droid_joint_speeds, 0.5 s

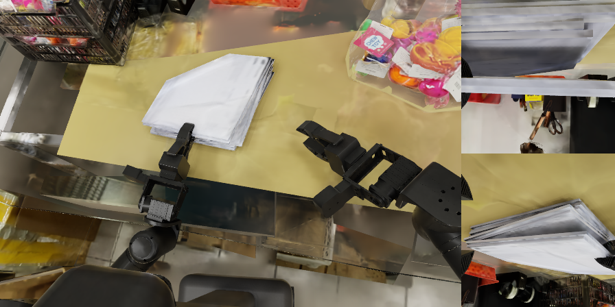R joints 45 -83 -35 -119 16 -19 19, 451 -252 140, 61 61 -50, 35 35 87, 47. L joints 1 18 -40 -119 92 -30 21, 499 56 72, 97 -22 -11, 11 -2 99, 7. Camera 160 -196 852, 32 16 -93, 6 -99 -15

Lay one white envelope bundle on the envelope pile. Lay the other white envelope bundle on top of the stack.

[0.00, 0.00, 0.00, 0.00, 0.00, 0.00, 0.00, 0.50, -0.02, 0.01, -0.01, -0.03, -0.01, -0.01, 0.08, 0.75]
